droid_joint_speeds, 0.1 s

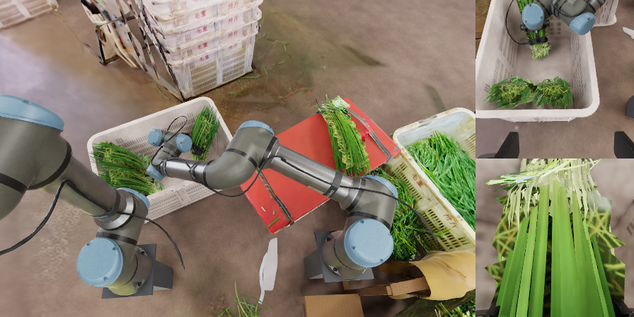R joints -30 -174 -39 -78 58 -57, 627 164 195, 31 -50 -81, 84 54 -1, 86. L joints -14 -94 -100 -104 71 150, 302 675 666, 20 -53 -82, -93 -36 0, 88. Camera -119 -15 1387, 48 -1 -88, -7 -100 -2

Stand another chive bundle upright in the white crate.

[0.00, 0.01, -0.02, 0.02, 0.01, -0.01, 0.47, 0.00, 0.00, 0.00, 0.00, 0.00, 0.00, 0.00]
